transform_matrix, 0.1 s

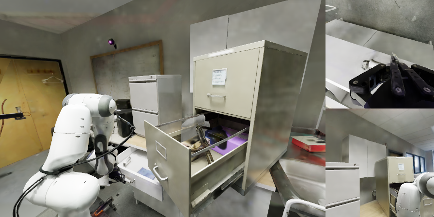R 359 178 -100, 43 -30 -85, -10 92 -37, 0. Camera -86 -492 638, 81 53 -24, 54 -84 -5
matrix: -0.898 -0.104 0.426 0.359 -0.248 0.922 -0.296 0.178 -0.363 -0.372 -0.855 -0.100; gripper: 0.000

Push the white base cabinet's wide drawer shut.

matrix: -0.899 -0.122 0.420 0.406 -0.259 0.922 -0.288 0.181 -0.352 -0.368 -0.861 -0.097
